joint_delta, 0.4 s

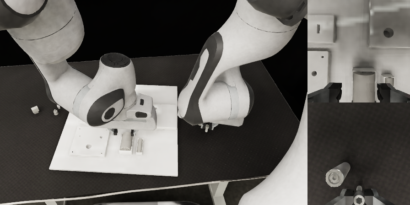R joints 5 22 0 -150 1 172 64, 417 -216 33, 0 0 -100, -26 -97 0, 12. L joints -13 20 -10 -148 19 167 11, 390 54 58, 2 1 -100, -13 -99 -1, 44. Camera -122 3 726, 69 -5 -73, -7 -100 0

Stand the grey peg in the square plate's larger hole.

R568459501496499465571488 L616496478520459474618495
